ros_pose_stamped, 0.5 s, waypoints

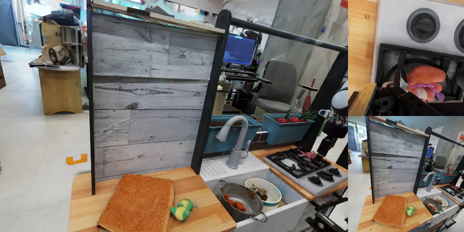R 610 -406 160, -2 1 -100, -30 95 2, 80. Camera 256 483 525, 84 -38 -37, -36 -92 14
pose: {position: {x: 0.6104, y: -0.4061, z: 0.1602}, orientation: {x: 0.152, y: -0.988, z: -0.008, w: 0.007}}
gripper: {position: 0.0802}

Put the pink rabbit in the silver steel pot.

pose: {position: {x: 0.6139, y: -0.4092, z: 0.1583}, orientation: {x: 0.157, y: -0.988, z: 0.000, w: 0.000}}
gripper: {position: 0.0797}
